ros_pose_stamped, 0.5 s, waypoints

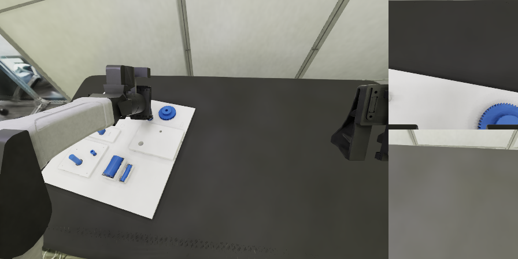R 338 -246 238, 76 1 -65, 2 -100 0, 73. L 566 215 30, 72 -5 -70, -7 -100 0, 12. Camera 161 7 526, 57 8 -82, 4 -100 -6
right_pose: {position: {x: 0.3375, y: -0.2464, z: 0.2376}, orientation: {x: -0.909, y: -0.007, z: -0.418, w: 0.002}}
right_gripper: {position: 0.0734}
left_pose: {position: {x: 0.5658, y: 0.2151, z: 0.0299}, orientation: {x: 0.920, y: -0.030, z: 0.389, w: 0.013}}
left_gripper: {position: 0.0125}

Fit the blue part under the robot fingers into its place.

right_pose: {position: {x: 0.3375, y: -0.2465, z: 0.2375}, orientation: {x: -0.909, y: -0.007, z: -0.417, w: 0.002}}
right_gripper: {position: 0.0735}
left_pose: {position: {x: 0.5836, y: 0.2381, z: 0.0578}, orientation: {x: 0.900, y: -0.007, z: 0.436, w: 0.001}}
left_gripper: {position: 0.0000}
